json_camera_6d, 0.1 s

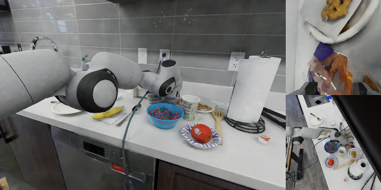R 210 23 885, 31 62 72, -36 78 -51, 45. Camera 400, 1 -92 -38
{"arm": {"position": [0.210, 0.023, 0.885], "rotation": [0.877, 0.104, -0.468, -0.364, 0.780, -0.509], "gripper": 0.045}}

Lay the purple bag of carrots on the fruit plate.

{"arm": {"position": [0.210, 0.027, 0.885], "rotation": [0.877, 0.100, -0.469, -0.363, 0.779, -0.512], "gripper": 0.046}}
